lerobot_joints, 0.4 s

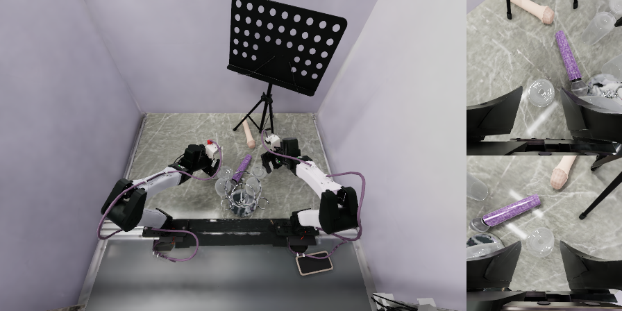R joints 11 75 43 -16 -20 -17, 306 -194 114, 56 45 -70, 60 -80 -3, 83. L joints -32 79 38 6 13 8, 298 87 116, 58 -60 -55, -72 -70 0, 82. Camera -187 9 969, 53 -2 -85, -1 -100 2
{"right_j1.pos": 11.3, "right_j2.pos": 74.5, "right_j3.pos": 42.6, "right_j4.pos": -16.3, "right_j5.pos": -20.0, "right_j6.pos": -16.5, "right_grip.pos": 99, "left_j1.pos": -31.7, "left_j2.pos": 78.5, "left_j3.pos": 37.6, "left_j4.pos": 5.7, "left_j5.pos": 12.5, "left_j6.pos": 8.4, "left_grip.pos": 97}

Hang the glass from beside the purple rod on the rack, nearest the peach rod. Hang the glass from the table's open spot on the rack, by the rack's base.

{"right_j1.pos": 11.4, "right_j2.pos": 74.6, "right_j3.pos": 43.0, "right_j4.pos": -16.2, "right_j5.pos": -19.8, "right_j6.pos": -16.6, "right_grip.pos": 16, "left_j1.pos": -31.8, "left_j2.pos": 78.5, "left_j3.pos": 37.5, "left_j4.pos": 6.1, "left_j5.pos": 12.1, "left_j6.pos": 8.1, "left_grip.pos": 17}
